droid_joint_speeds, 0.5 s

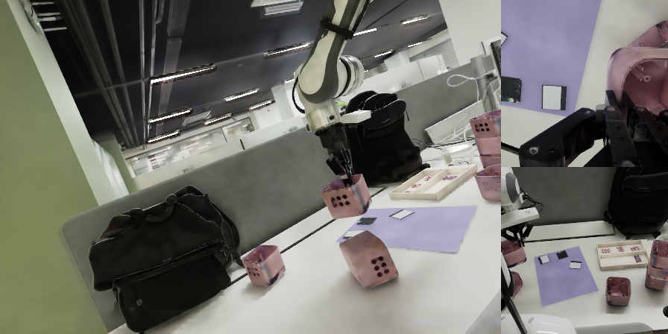R joints 0 7 17 -129 1 134 -15, 496 161 213, -6 1 -100, -52 85 4, 4. Camera -83 600 399, 95 -30 -7, -31 -88 -36

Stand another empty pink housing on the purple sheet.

[-0.10, -0.13, -0.13, -0.30, 0.07, 0.20, 0.42, 1.00]
